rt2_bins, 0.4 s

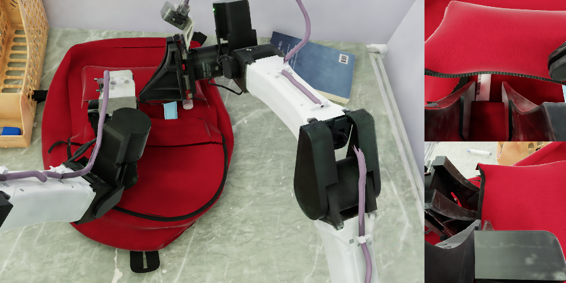R 471 23 136, -15 98 -14, 91 8 -40, 4. L 458 76 74, 95 11 -29, 12 -99 2, 30. Camera 5 -4 760, 50 -12 -86, -5 -99 12

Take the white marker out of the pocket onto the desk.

0 128 128 128 128 128 128 255 128 128 129 128 128 128 162
